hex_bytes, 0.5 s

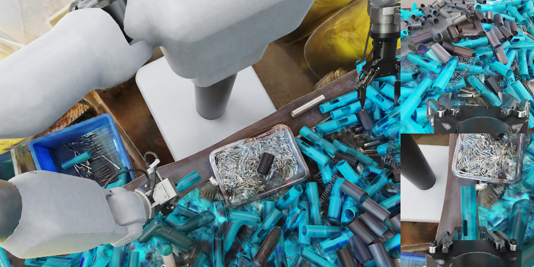R -70 887 -7, 26 95 16, 52 0 -85, 27. L 465 819 210, 14 56 -81, -98 -3 -19, 88. Camera 973, 0 99 16, 100 0 0

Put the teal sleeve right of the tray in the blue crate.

75E7217DD7F5800822FFF800800800800800800000
